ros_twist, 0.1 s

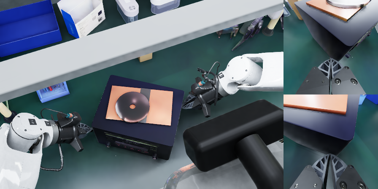R 342 -158 73, 17 63 -76, 97 -26 0, 0. L 380 189 83, 14 -63 -76, -98 -22 0, 0. Camera -8 152 951, 45 -18 -87, -37 -93 0

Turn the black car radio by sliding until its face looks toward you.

right_twist: {linear: {x: 0.006, y: -0.005, z: -0.046}, angular: {x: 0.00, y: 0.00, z: 0.00}}
right_gripper: {position: 0.000}
left_twist: {linear: {x: 0.009, y: -0.003, z: -0.053}, angular: {x: 0.00, y: 0.00, z: 0.00}}
left_gripper: {position: 0.000}
